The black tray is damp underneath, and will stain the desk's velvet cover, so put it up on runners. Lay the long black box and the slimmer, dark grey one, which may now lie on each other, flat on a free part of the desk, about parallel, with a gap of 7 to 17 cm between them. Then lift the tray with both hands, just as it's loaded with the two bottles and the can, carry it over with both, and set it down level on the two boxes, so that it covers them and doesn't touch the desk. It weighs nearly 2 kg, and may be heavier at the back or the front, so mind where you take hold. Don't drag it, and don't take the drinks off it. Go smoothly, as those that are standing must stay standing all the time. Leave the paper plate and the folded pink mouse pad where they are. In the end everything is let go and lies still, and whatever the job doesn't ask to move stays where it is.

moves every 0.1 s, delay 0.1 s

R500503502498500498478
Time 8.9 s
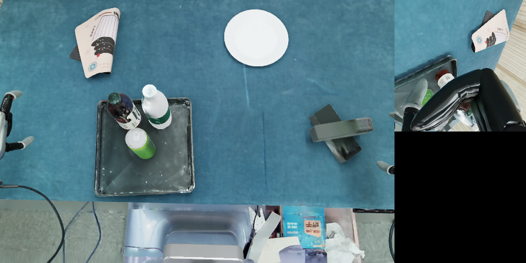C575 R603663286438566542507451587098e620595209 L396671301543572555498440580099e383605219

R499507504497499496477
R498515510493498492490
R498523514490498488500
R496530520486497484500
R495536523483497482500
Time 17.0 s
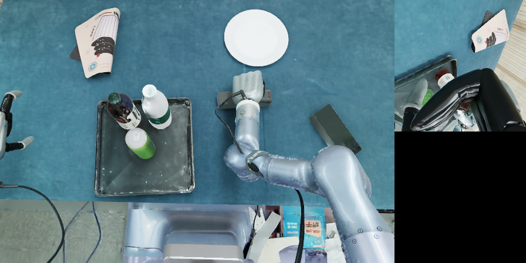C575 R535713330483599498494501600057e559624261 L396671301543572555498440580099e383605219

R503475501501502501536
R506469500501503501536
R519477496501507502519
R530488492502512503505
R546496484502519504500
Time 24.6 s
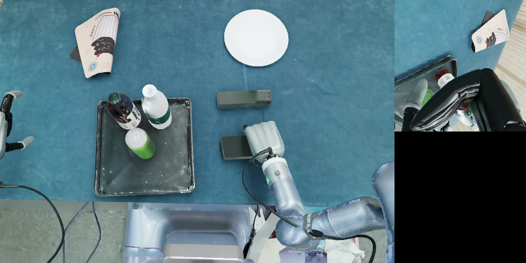C575 R538712293459591491478500598059e584623254 L396671301543572555498440580099e383605219

R499501497
hold
hold
hold
hold
R500500500500500500535
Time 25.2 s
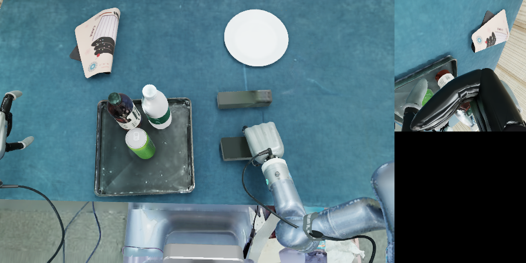C575 R537712293459591491478500598059e584623254 L396671301543572555498440580099e383605219

R500500500500500500535
R500500500500500500523
R500502499499500500506
R500502499
hold
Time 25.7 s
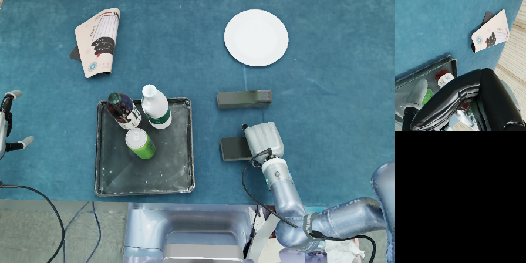C575 R537712293459591491478500598081e584623254 L396671301543572555498440580099e383605219

hold
R500494500
R500488500
R499478502501500499460 L502502500500502502460
R499471502501499499460 L504505501499504503460
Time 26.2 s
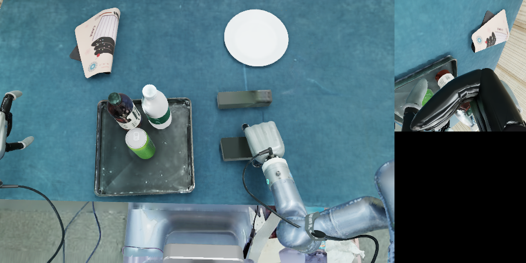C575 R537709292459591490478501598074e584622255 L396671301543572555498440580089e383605219

R492479505502495497467 L510510502499508508460
R487488509504491495477 L514515503498512511475
R476495511506485492477 L520521503497517515487
R470499512507481489477 L522524504497519518500
R464500513508479488490 L525525504496521518500
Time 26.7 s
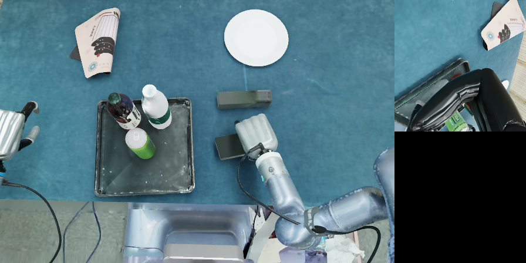C575 R531703295471595489463499593059e580616260 L401678302537581545525445579032e385607224

R463501513508478488490 L524526504496521518500
R463501513508477488490 L523525505497521519500
R464501512508477487490 L524526504496521519500
R463502511508477487490 L524525504496521519500
R463503510507477487485 L524525504496520519500
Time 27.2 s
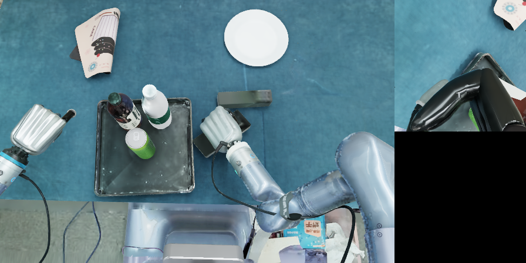C575 R512703304499600498428501569028e565613266 L414692304519594527571468563032e389607235

R466504510507478487505 L524525505497520518500
R466503510507478487500 L524525504496521518500
R500500500500500500500 L500500500500500500500
R500500500500500500500 L500500500500500500500
R500502504501498497500 L498505499499502504500
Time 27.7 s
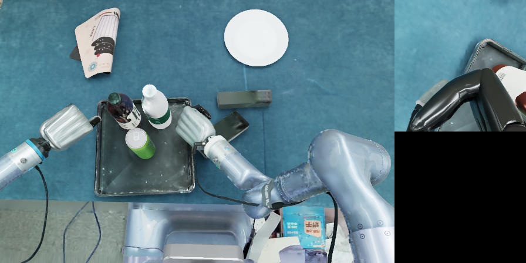C575 R502704307510599505416506553028e556610268 L420698305507597522586483549032e392606243

R493499502502496498500 L506504501499504503500
R500502498
hold
hold
hold
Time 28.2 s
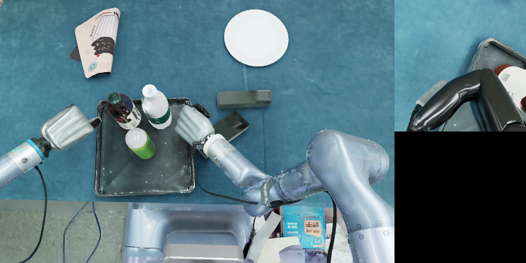C575 R501704308512599507414507551028e555609268 L421699305505598521587485547032e392606244

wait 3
R502497499499502501540
R504495499498503501540
R510489499495508503540
R515485498493512504534
R521485497490517506523
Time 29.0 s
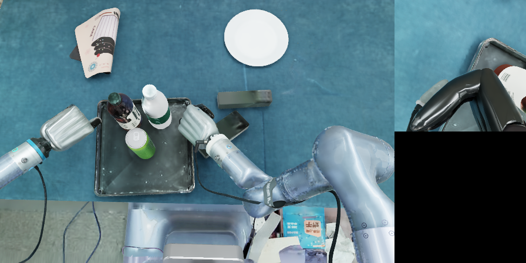C575 R505701306509600499419508559084e558606268 L421699305505598521587485547032e392606244

R525487496488520507510
R524493497489518507500
R520499497491515506500
R514502496493511504500
R508502497496507503500
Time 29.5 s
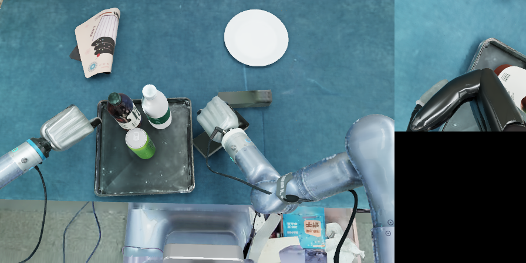C575 R515699304497598482436512576091e565601269 L421699305505598521587485547032e392606244

R503500499498503502500
hold
hold
hold
hold
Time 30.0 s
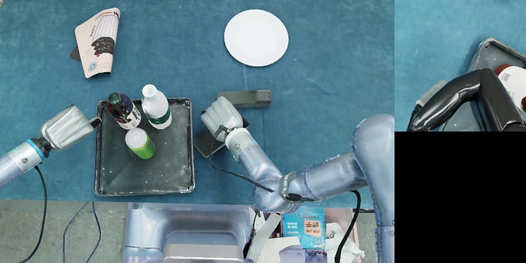C575 R516699303494598480439513578091e566602269 L421699305505598521587485547032e392606244

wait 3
R499506501
R498512501500501500500
R498524499
R499533498
R501529497
R500521497
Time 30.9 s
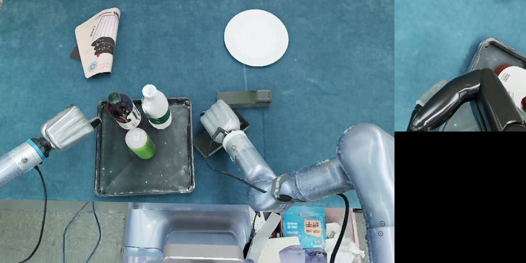C575 R516708304493598480440512579091e565609267 L421699305505598521587485547032e392606244

R500510499500500500460
R500504499500500500460
R500501500500500500460
R500501500500500500460
R500501500500500500460
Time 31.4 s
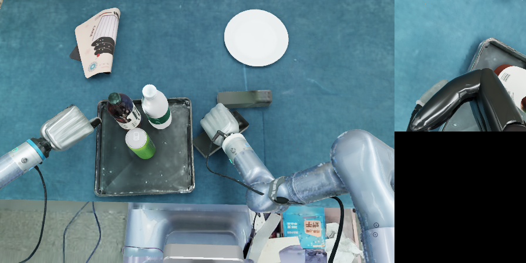C575 R516712303493598480440512579058e564612266 L421699305505598521587485547032e392606244

R500501500500499500460
R500494500
R500488500
R500474502
R499463505
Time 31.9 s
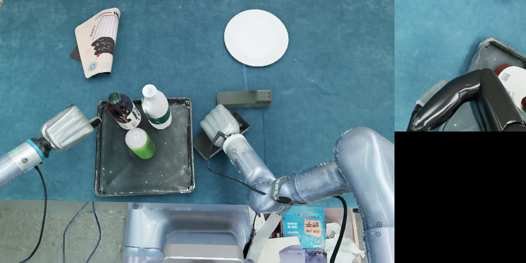C575 R516710302494597478439514578058e565610267 L421699305505598521587485547032e392606244

R499467507
R499476506
R500487504
R499493504
R499496504
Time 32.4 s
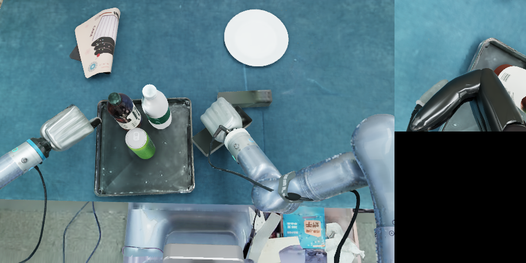C575 R516699302493597478440513579058e566601269 L421699305505598521587485547032e392606244

R499497503
R499496503
R499497503
R499498502
hold
hold
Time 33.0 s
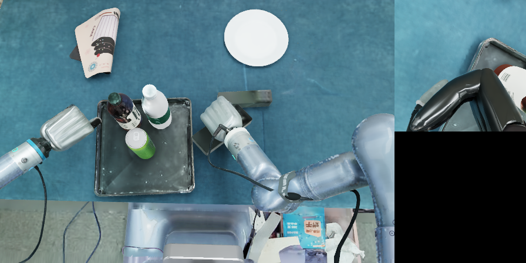C575 R516699303493598479440513579058e566601269 L421699305505598521587485547032e392606244

hold
R502501499500502500490
R505502498500504500490
R511505493500509499490
R516508489499513499490
R523510486499518500490
R528512485500522500490
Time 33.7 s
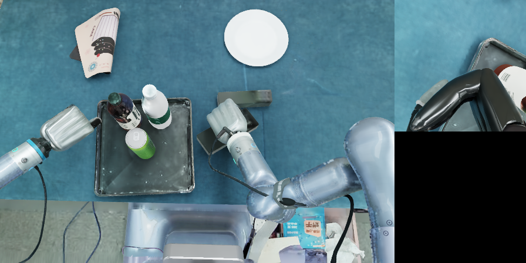C575 R522700301490598482455512588058e565606268 L421699305505598521587485547032e392606244

R531513483500524500490
R530513482499524500490
R525513486499520500490
R520514488499516500490
R512513492499509500490
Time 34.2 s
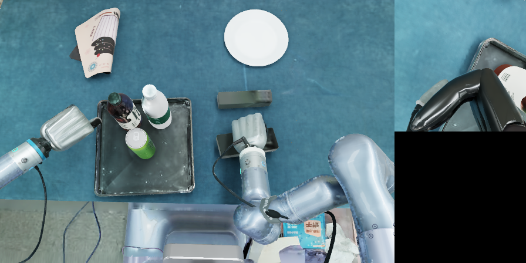C575 R534705294485598486487512598058e564617264 L421699305505598521587485547032e392606244

R507512494499505500490
R502510497
R501510497
R500508498
R500507497
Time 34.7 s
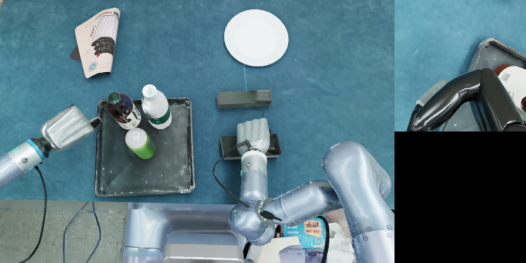C575 R536710293484598487494512599059e563621262 L421699305505598521587485547032e392606244

R500505498500500500535
R500503498500500500535
R501502498500500500524
R500504496499500500506
R500504495
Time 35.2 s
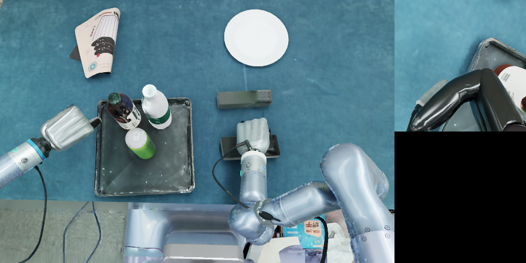C575 R536710294484598488494511599081e563622262 L421699305505598521587485547032e392606244

R500504495
R501503496
R500502497
hold
hold
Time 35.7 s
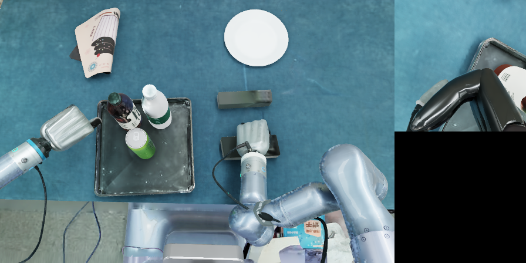C575 R536711293484598487494512599081e563622262 L421699305505598521587485547032e392606244

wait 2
R500494500
R500488500
R500475503500499500500
R499466504501498499500
R492473508503494498500
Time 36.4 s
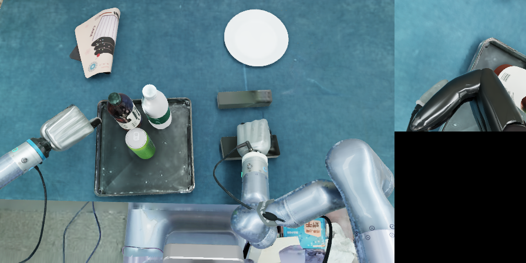C575 R536705292484598486493513599081e563619263 L421699305505598521587485547032e392606244

R486485508503489497500
R477495510503482495500
R472500512505478494500
R467503513505475494460
R466504512505474493460
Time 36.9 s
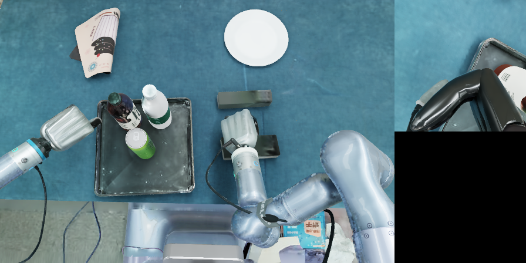C575 R526700297495599489467509594074e559613266 L421699305505598521587485547032e392606244

R466503514506474493467
R466503513506474492489
R465503512505474492495 L501501500500501501500
R465503512505474493500 L502502501500502502500
R467503514505474493500 L506506501499506505500
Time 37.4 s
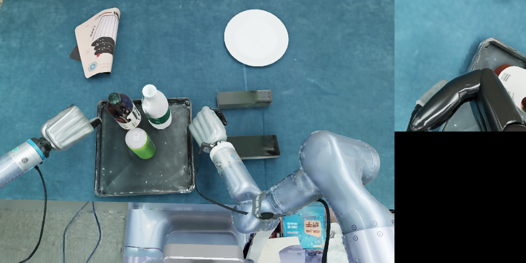C575 R509703303511599499430509571032e552610267 L421699305504598521588486546032e393606244

R468503514505474492500 L509509501499509507500
R472502512505478494500 L511510501499509508500
R476501509504481495500 L510510501499509509500
R484501506503487496500 L508507500499507506500
R489500504502492497500 L504504501499504504500
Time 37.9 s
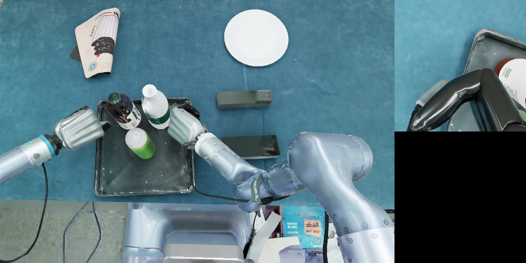C575 R496704309520597512410513541032e548606268 L425704305495598520594498534032e395605248

R496500503501497499500 L502502500
R498500501
hold
hold
hold
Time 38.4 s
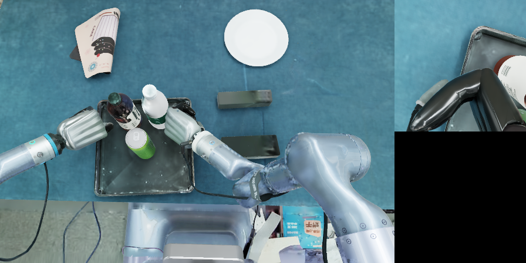C575 R494704310521597514408514537032e547607268 L426704305493598519595500531032e396605250

R500503501 L500503500
R499507501 L500508500
R500513500 L500513500
R500516499 L501516498
R501517499 L501517498
R500516499 L502517498
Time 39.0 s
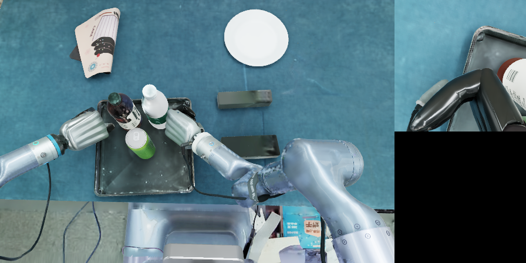C575 R494709310520597514408514537032e546611266 L426709306493598520595501532032e398609249

R500514499 L501515498
R500511499 L502512498
R500506500500499500471 L501507498500500500470
R500502500500500500471 L501503499500500499470
R500500500501500500495 L501501499500500499494
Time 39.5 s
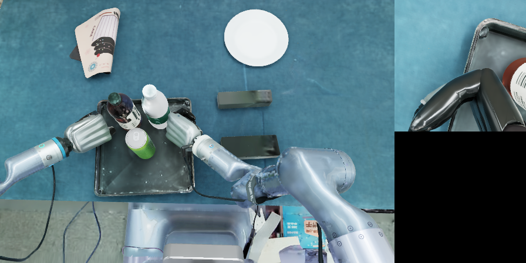C575 R494715310520597514408514536007e546616264 L426715306493598520595501531007e400616248

hold
hold
hold
R500498500 L500499499
R500496500 L500497499
